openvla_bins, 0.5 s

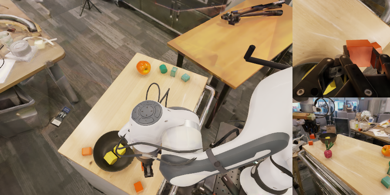R 0 242 710, 0 60 80, 13 79 -60, 37. Camera 815, 0 -58 -81

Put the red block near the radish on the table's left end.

128 164 156 128 126 125 1
